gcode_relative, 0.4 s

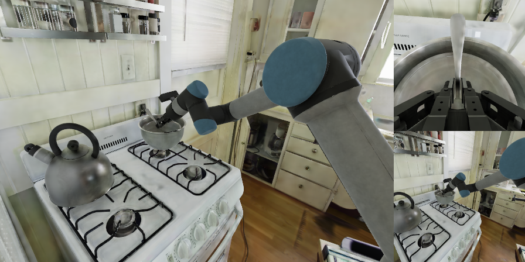R 838 -329 151, 70 -15 -70, -21 -98 0, 10. Camera 386 372 519, 32 -84 -43, -92 -38 5

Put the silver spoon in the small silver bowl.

G91 G1 X0.0 Y0.3 Z-20.9 A0.0 B0.0 C0.0 S0.1
